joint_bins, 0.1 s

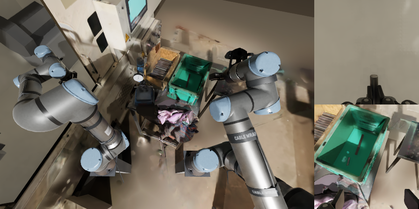R joints -72 -53 -111 -77 81 16, 374 -370 432, 49 -1 -87, -3 -100 0, 87. L joints -49 -102 -99 -68 89 -10, 514 564 179, 2 -1 -100, 77 -64 3, 11. Camera -83 -41 1017, 46 0 -89, 1 -100 0

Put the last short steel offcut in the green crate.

128 128 128 128 128 128 255 128 142 120 125 121 130 0
